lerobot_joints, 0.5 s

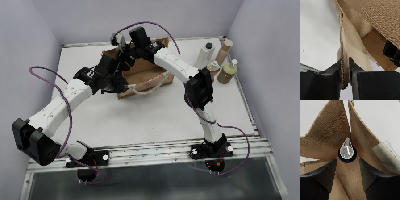R joints 38 130 124 -30 -31 -20, 425 126 193, 21 84 -51, 97 -26 -2, 51. L joints -33 80 73 -55 -4 -112, 284 97 195, 43 -19 -88, 88 -13 46, 8. Camera -142 7 866, 46 -3 -89, -7 -100 -1
{"right_j1.pos": 37.8, "right_j2.pos": 129.7, "right_j3.pos": 123.6, "right_j4.pos": -30.4, "right_j5.pos": -31.4, "right_j6.pos": -20.2, "right_grip.pos": 58, "left_j1.pos": -33.1, "left_j2.pos": 80.0, "left_j3.pos": 73.0, "left_j4.pos": -55.2, "left_j5.pos": -4.5, "left_j6.pos": -111.6, "left_grip.pos": 10}

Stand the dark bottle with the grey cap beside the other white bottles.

{"right_j1.pos": 38.6, "right_j2.pos": 129.6, "right_j3.pos": 123.3, "right_j4.pos": -27.5, "right_j5.pos": -31.1, "right_j6.pos": -19.2, "right_grip.pos": 58, "left_j1.pos": -33.1, "left_j2.pos": 80.0, "left_j3.pos": 73.0, "left_j4.pos": -55.2, "left_j5.pos": -4.5, "left_j6.pos": -111.6, "left_grip.pos": 0}
